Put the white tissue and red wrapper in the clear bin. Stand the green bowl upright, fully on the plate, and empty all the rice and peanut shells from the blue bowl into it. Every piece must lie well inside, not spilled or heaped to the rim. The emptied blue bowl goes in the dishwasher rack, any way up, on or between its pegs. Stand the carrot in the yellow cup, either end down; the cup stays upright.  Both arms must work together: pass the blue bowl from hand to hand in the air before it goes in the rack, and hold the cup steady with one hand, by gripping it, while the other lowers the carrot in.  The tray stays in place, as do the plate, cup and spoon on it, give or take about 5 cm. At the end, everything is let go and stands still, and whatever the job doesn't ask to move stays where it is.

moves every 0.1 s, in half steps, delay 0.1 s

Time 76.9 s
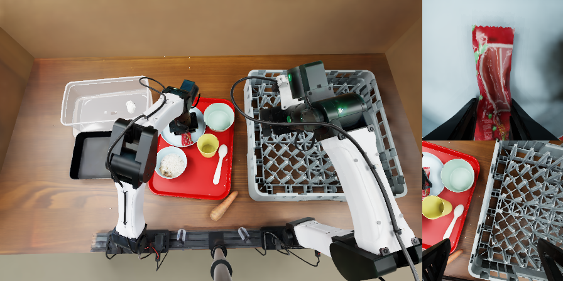C569 R546644324491591541598500522094 L475711342501600497598499518034

L500500500500500500508
hold
hold
hold
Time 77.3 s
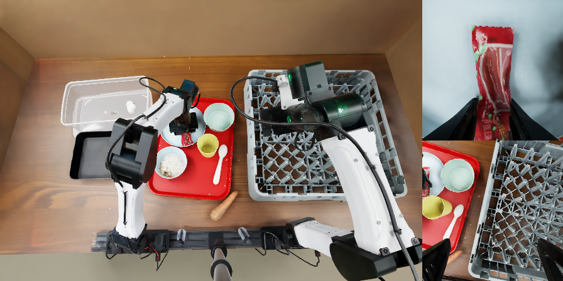C569 R546644324491591541598500522094 L475711342501600497598499518034

hold
R495510504498508501500 L500490500
R490518510497514502500 L501478502
R475542521495530506487 L501452504
R469564528493544508487 L503424510
R459594535489564508480 L507388527509498496500
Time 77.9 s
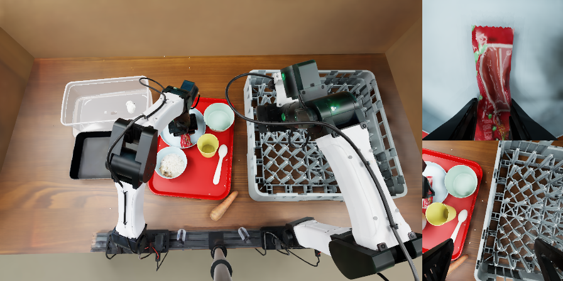C569 R542645327490590543599503516085 L474709339500600492598502518034

R455612540487578509486 L509362536514498495500
R452622546491590512480 L492352543518494494500
R454624546495596511486 L474350546521490495500
R459620545501600512480 L440358547522484493500
